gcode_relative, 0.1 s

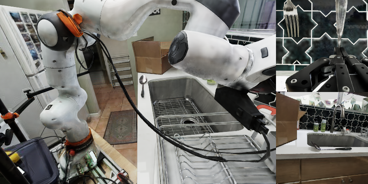R 358 -700 515, 63 -65 -42, 72 70 -1, 4. Camera -119 -630 707, 60 67 -44, 70 -70 -12

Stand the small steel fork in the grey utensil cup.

G91 G1 X-2.4 Y0.2 Z-9.7 A0.2 B-0.2 C-0.4 S0.2
